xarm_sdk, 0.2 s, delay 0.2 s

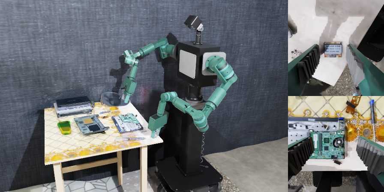R 490 -114 163, 32 -3 -95, 0 -100 3, 66. L 384 242 18, 10 -20 -97, -88 -47 0, 41. Camera 991 1676 867, -32 -88 -34, -94 34 0
right.set_servo_cartesian([490.0, -113.9, 162.7, 178.1, -18.8, 0.5])
right.set_gripper_position(707)
left.set_servo_cartesian([384.4, 241.9, 18.1, 179.8, -13.2, -61.7])
left.set_gripper_position(440)

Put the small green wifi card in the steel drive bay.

right.set_servo_cartesian([488.7, -113.0, 160.3, 178.2, -18.7, 0.0])
right.set_gripper_position(703)
left.set_servo_cartesian([384.9, 242.4, 15.2, 180.2, -13.3, -61.7])
left.set_gripper_position(262)
